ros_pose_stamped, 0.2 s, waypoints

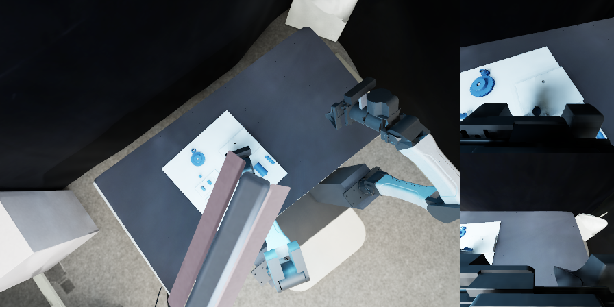R 332 -256 231, 74 -2 -67, -2 -100 0, 74. L 410 113 33, 66 -22 -72, -31 -95 0, 36. Camera 355 200 1075, 10 -8 -99, -62 -78 0
right_pose: {position: {x: 0.3322, y: -0.2555, z: 0.2313}, orientation: {x: 0.915, y: -0.011, z: 0.404, w: 0.006}}
right_gripper: {position: 0.0740}
left_pose: {position: {x: 0.4102, y: 0.1127, z: 0.0330}, orientation: {x: 0.916, y: -0.147, z: 0.369, w: 0.059}}
left_gripper: {position: 0.0357}

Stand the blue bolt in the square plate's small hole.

right_pose: {position: {x: 0.3322, y: -0.2554, z: 0.2312}, orientation: {x: 0.915, y: -0.011, z: 0.403, w: 0.006}}
left_pose: {position: {x: 0.4197, y: 0.1106, z: 0.0371}, orientation: {x: 0.913, y: -0.147, z: 0.375, w: 0.059}}
left_gripper: {position: 0.0366}
